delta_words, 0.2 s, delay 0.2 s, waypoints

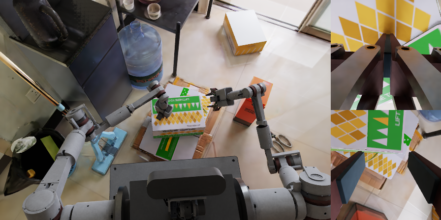R 213 1216 604, -36 88 32, -12 -39 91, 53. L -28 1304 556, -2 99 15, -85 -10 52, 0. Camera 1503, -1 91 41, 100 1 0

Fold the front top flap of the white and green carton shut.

R right 54 up 22 near 1 tipnear 1 open 25 L left 13 up 48 near 10 tipaway 0 open 41
